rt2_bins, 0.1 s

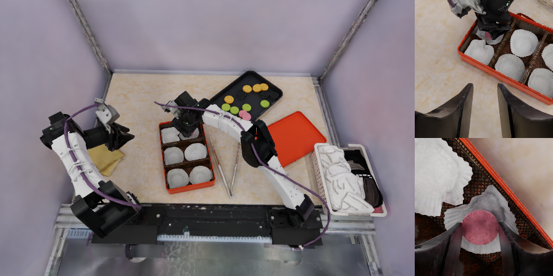R 376 133 33, 23 41 -88, 87 -49 0, 43. L 236 313 253, 62 -69 -38, -75 -67 -1, 29. Camera -149 42 932, 48 0 -88, 2 -100 1

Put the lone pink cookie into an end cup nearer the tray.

0 128 129 127 128 128 128 149 128 128 128 128 128 128 164
